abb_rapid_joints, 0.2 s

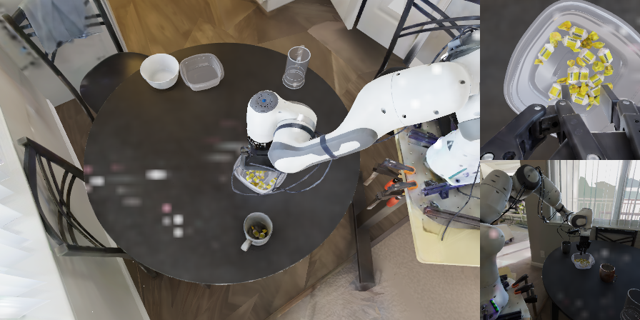R joints 36 43 -34 -99 30 132 79, 649 72 102, -3 -1 -100, 100 0 -3, 35. Camera 680 552 1053, 4 -46 -89, -100 -7 -1
MoveAbsJ [36.1,43.2,-33.6,-99.3,30.5,131.7,79.0], vmax, fine, tool0;
g_MoveTo 35.2;

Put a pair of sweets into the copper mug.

MoveAbsJ [33.4,46.7,-29.9,-99.0,32.3,137.1,77.4], vmax, fine, tool0;
g_MoveTo 34.8;
